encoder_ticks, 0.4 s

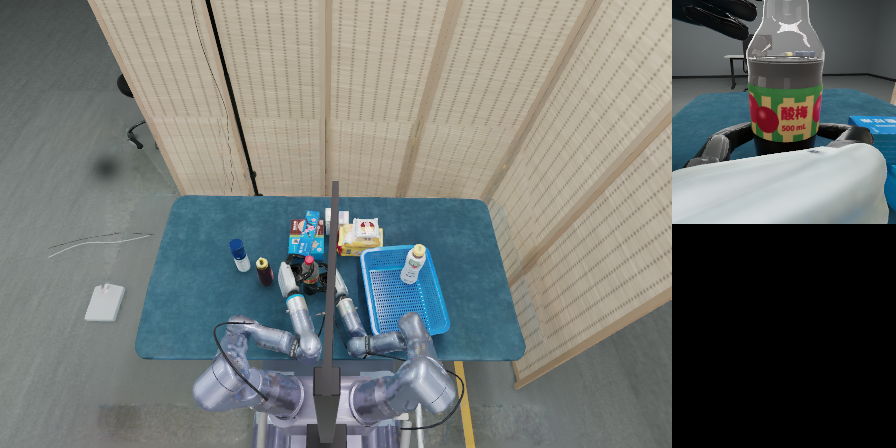R joints 55 -126 15 -60 -54 69 33, 427 74 110, 14 99 -1, 99 -14 1, 55, tips 7 88 125, -1 135 143, -14 79 95, -27 82 77, -43 80 68. L joints -53 -126 -35 -106 38 122 9, 425 81 238, 76 -65 0, 65 76 0, 28, tips 5 93 117, 23 118 141, 25 77 89, 38 77 75, 54 78 64. Camera -169 -5 1326, 57 0 -82, 3 -100 2
2671,618,2214,1363,1434,2829,2428,55,7,88,125,-1,135,143,-14,79,95,-27,82,77,-43,80,68,1442,613,1647,841,2479,3436,2151,28,5,93,117,23,118,141,25,77,89,38,77,75,54,78,64

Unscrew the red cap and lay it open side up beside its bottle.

2671,617,2213,1363,1433,2828,2426,7,7,88,126,-1,135,143,-14,79,95,-27,82,77,-43,80,68,1434,619,1632,816,2479,3455,2177,0,5,92,118,23,118,141,25,77,89,38,77,75,54,78,64
